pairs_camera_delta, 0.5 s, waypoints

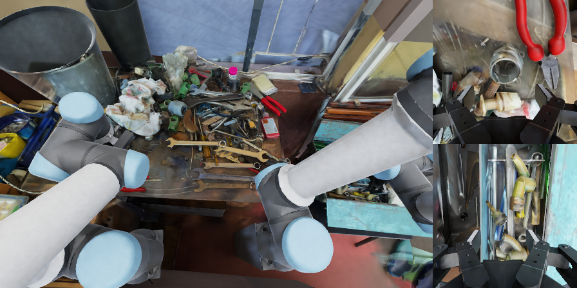R 607 156 763, -3 48 88, -7 87 -48, 60. L -372 29 660, -25 38 89, -38 80 -46, 78. Camera 706, 3 -48 -88

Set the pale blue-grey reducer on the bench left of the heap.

R: position x=+0 y=+0 z=+0 rotation rx=+0.0 ry=+0.1 rz=+0.0 grip=-1 | L: position x=+93 y=-141 z=+40 rotation rx=-3.0 ry=+8.0 rz=+0.6 grip=+1
